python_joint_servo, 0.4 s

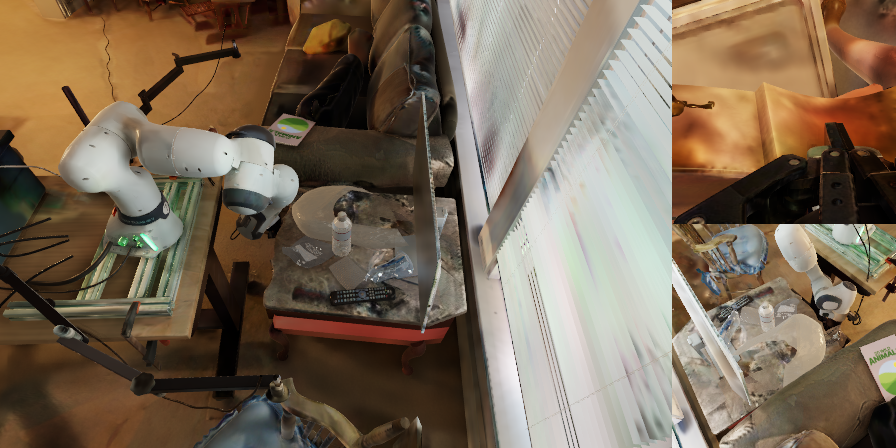R joints -11 88 27 -111 -152 141 150, 311 253 -147, 28 11 -95, 10 98 15, 0. Camera 508 -715 1112, 2 63 -78, 100 -3 0
arm.servo_j([-0.190, 1.544, 0.477, -1.945, -2.649, 2.452, 2.613])
arm.gripper.move(0.000)

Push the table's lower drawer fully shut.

arm.servo_j([-0.179, 1.457, 0.467, -2.028, -2.567, 2.454, 2.557])
